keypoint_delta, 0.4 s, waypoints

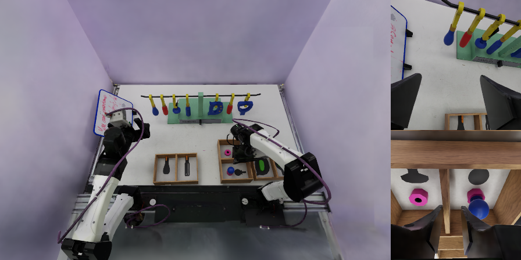R 193 882 356, 9 100 -3, 3 -4 -100, 26. L -262 696 443, 7 26 96, 96 -28 1, 88. Camera 950, -1 86 52, 100 1 0

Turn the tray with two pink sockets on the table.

R498514504498500504499503513 L500500500
